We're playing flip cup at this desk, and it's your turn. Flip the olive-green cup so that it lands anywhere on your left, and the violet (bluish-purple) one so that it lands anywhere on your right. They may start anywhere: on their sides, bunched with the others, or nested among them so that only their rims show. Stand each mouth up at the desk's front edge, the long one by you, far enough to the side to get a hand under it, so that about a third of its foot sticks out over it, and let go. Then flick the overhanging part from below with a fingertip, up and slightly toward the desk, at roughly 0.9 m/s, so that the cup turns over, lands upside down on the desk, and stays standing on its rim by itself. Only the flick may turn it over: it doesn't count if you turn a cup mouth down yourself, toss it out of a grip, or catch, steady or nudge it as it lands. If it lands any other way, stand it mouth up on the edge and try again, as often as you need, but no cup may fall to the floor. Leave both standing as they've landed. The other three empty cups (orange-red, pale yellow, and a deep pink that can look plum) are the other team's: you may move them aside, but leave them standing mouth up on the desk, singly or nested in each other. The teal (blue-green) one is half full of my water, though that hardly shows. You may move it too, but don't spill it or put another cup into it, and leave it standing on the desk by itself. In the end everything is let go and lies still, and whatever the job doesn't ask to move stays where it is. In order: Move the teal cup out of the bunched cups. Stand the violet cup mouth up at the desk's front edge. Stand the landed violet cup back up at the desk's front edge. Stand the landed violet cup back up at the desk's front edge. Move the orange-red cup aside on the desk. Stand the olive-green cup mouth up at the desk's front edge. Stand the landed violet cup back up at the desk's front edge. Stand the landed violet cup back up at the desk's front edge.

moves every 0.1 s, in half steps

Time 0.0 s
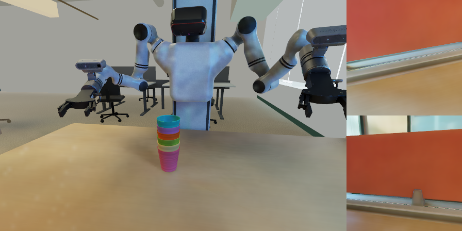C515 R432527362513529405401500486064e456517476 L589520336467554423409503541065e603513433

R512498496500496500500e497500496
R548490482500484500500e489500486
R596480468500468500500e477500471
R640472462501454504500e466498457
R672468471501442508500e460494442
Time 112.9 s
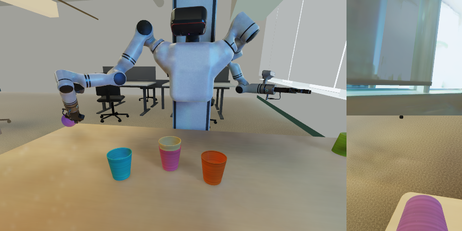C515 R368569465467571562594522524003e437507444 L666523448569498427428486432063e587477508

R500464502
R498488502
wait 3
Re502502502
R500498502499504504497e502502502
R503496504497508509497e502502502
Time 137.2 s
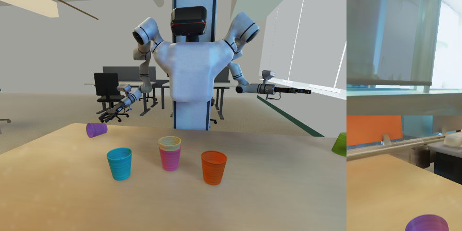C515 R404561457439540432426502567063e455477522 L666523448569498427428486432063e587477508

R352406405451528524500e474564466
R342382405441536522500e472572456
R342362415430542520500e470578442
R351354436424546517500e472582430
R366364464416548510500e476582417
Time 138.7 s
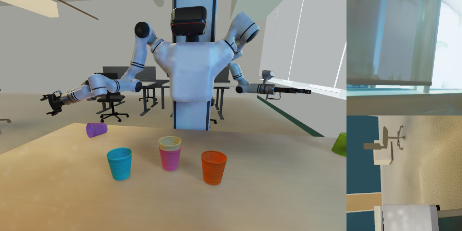C515 R352542436410534526532594488063e451516462 L666523448569498427428486432063e587477508

R547566452471508474500e518502461
R531540468483504483500e510500476
R514516486493500493500e505500491
R505504495
hold
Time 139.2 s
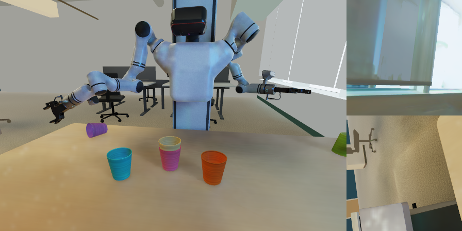C515 R358549431414545524541589478063e453516457 L666523448569498427428486432063e587477508

hold
hold
R499502504502504498500e495498493
R496506523505512493500e488494480
R495512545508524485500e478488465
R506522558508532476500e471482450
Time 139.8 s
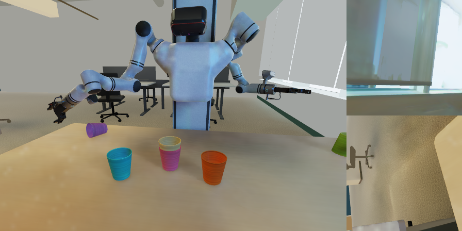C515 R357551437420549534544587477063e451515454 L666523448569498427428486432063e587477508

R525530555505538467500e467474439
R554540542501540455500e468466428
R583546512497536446500e469458422
R612548479492532439500e475452421
R632540452487524435500e479448424
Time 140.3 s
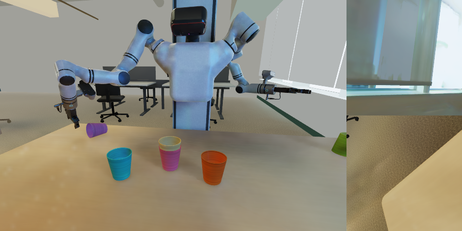C515 R379564445469577555569558458063e443506435 L666523448569498427428486432063e587477508

R636524431486514438500e487448433
R627510424485508444500e491452445
R604498432486504454500e493460459
R563494455491500473500e496474474
R525494480496500488500e500490490
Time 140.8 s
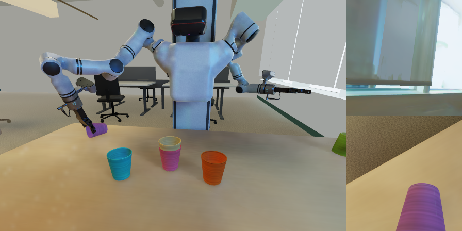C515 R404566432504588548583524450063e441496424 L666523448569498427428486432063e587477508

R507498493
hold
hold
hold
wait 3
R499514508498500502460
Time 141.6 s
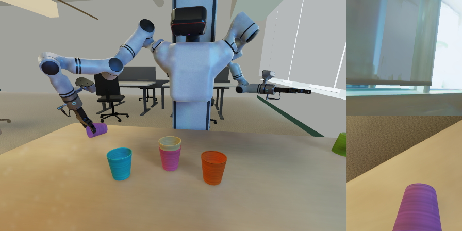C515 R404566431505588547583523449058e441496424 L666523448569498427428486432063e587477508

R501528516498500502460
R504536522500500500470
R503534518500500498489
R502524514
R504518512
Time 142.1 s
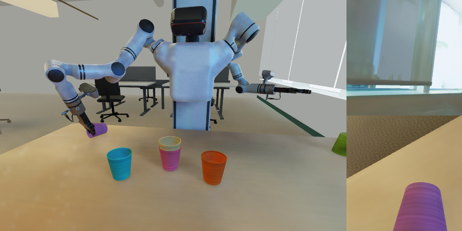C515 R404573435505588547583523449022e443499427 L666523448569498427428486432063e587477508

R504518510
R501516508
R501516508
R504516510
R504516510
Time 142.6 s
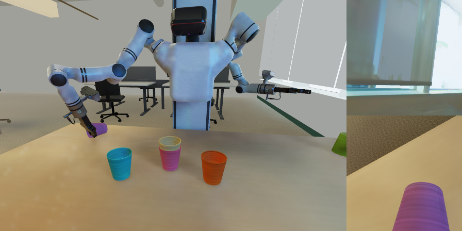C515 R404576437505588547583523449022e443501428 L666523448569498427428486432063e587477508

R503514508
R501508504
R503504504
hold
hold
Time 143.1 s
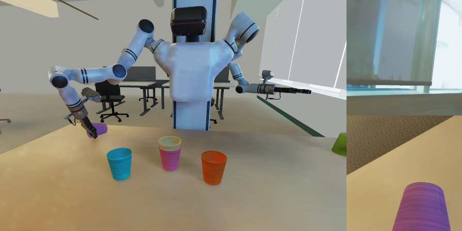C515 R404578437505588547583523449022e443501429 L666523448569498427428486432063e587477508

R500500500500500500477
R500500500500500500477
R500500502500500500488
R502502500
hold
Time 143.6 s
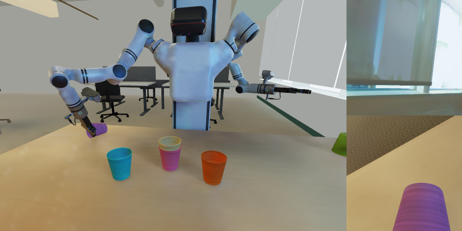C515 R404577437505588547583523449003e443501429 L666523448569498427428486432063e587477508

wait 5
R500476500
R500450500
R498436500
R498436500
R498460500
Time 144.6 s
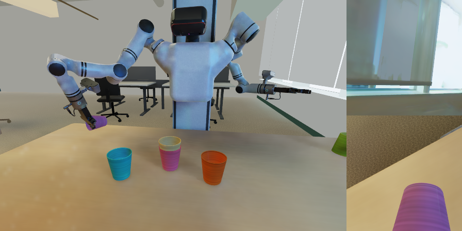C515 R405566437505588547583522449003e444501428 L666523448569498427428486432063e587477508

R496484499
R496496501
R496496501
R496496501
R496496501
R498496500
hold
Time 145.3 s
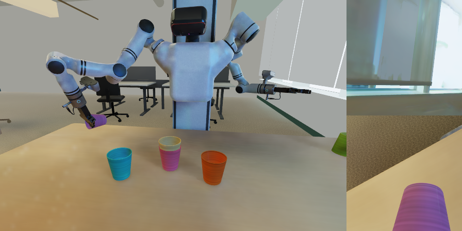C515 R405565437505588547583523449003e444501428 L666523448569498427428486432063e587477508

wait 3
R498500502501502504498e504504501
R494502511504510513498e513510504
R491506522508520525498e526518508
R488506528510526537498e535524512
R491504530511528541498e541528515
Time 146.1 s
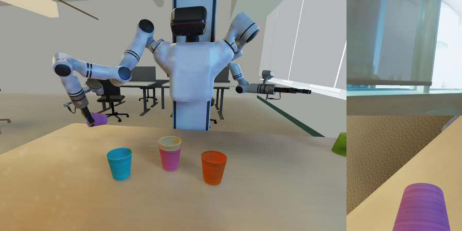C515 R402565441496586551570539440003e448503429 L666523448569498427428486432063e587477508

R493500530507528541498e543526515
R494498525505526540498e541522515
R497498519503520532498e535518512
R500498512501510518498e522510509
R499500506501504508498e511506504
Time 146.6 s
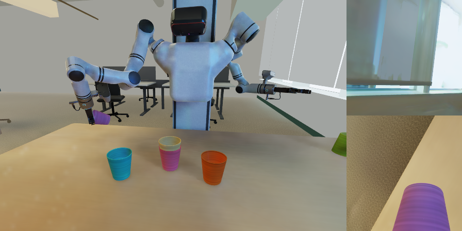C515 R401564446481580556541559430003e456508431 L666523448569498427428486432063e587477508

hold
hold
hold
hold
R500500502e502502502
R499498508499506504498e501502504
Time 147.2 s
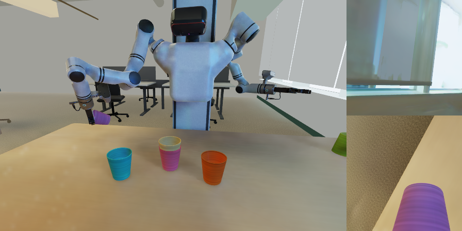C515 R401564446481580557540559430003e456508432 L666523448569498427428486432063e587477508

R499498516500514510498e497504507
R498496525502522514498e495504509
R499494531503526516498e494504511
R496492537502530522498e494506513
R497492543502534526498e495508517
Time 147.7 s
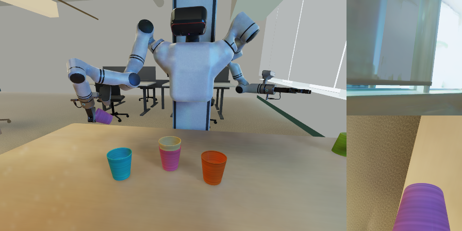C515 R400563453481577561512564424003e455510434 L666523448569498427428486432063e587477508

R498490547503538528498e493508517
R498488551503540530498e491508520
R497486553504542534498e491508522
R499486555504544536498e491508522
R501484555504542538498e492508524
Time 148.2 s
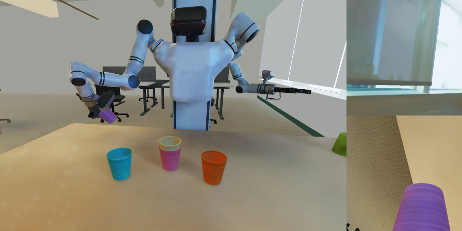C515 R399560466483570570464562430003e454512439 L666523448569498427428486432063e587477508

R501484555507542539498e492508524
R503484556507542539498e492506524
R503482554506540537498e492506524
R503482552504538538498e494506523
R504482548504534538498e496506523
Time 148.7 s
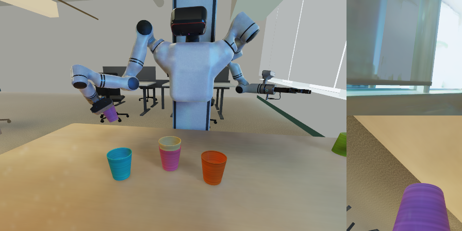C515 R399556479487561578422542454003e452513445 L666523448569498427428486432063e587477508

R505482544506532536498e496506523
R507484539505528532498e495504519
R504486536505524530498e497504517
R505488532506522525498e498504514
R506490525505518519498e498502512
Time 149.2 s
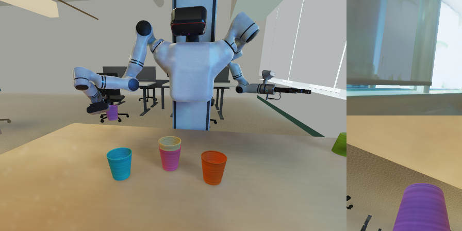C515 R401552488490554583405519476003e451514449 L666523448569498427428486432063e587477508

R503492518503512516498e498502511
R502494512502506510498e501502508
R503498506e501500504
hold
hold
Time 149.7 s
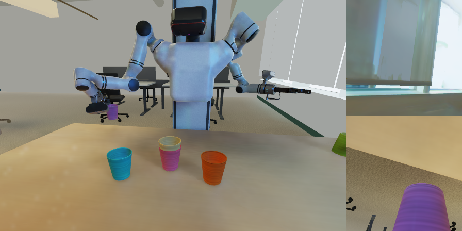C515 R401551490490552585403514480003e451515451 L666523448569498427428486432063e587477508

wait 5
R500518498
R499532496
R501534496
R499526496
R499520496500500500498
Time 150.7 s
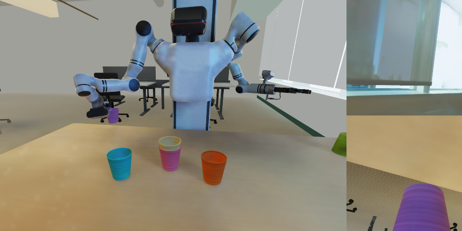C515 R401557489490552585403513480003e452515450 L666523448569498427428486432063e587477508

R499516496
R500514498
R500514498
R500516498
R500516498
